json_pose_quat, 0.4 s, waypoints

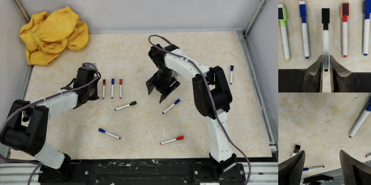R 325 -72 63, -8 5 -100, -68 -73 2, 60. L 350 218 48, 65 0 -76, -2 -100 -1, 8. Camera -162 -22 975, 48 3 -87, 0 -100 -3
{"right": {"position": [0.325, -0.072, 0.063], "rotation": [0.011, -0.928, 0.368, 0.047], "gripper": 0.060}, "left": {"position": [0.350, 0.218, 0.048], "rotation": [0.003, -0.939, 0.013, -0.344], "gripper": 0.008}}

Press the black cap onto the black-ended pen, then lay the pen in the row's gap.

{"right": {"rotation": [0.011, -0.929, 0.367, 0.043]}, "left": {"position": [0.370, 0.218, 0.038], "rotation": [0.004, -0.931, -0.007, -0.366], "gripper": 0.000}}
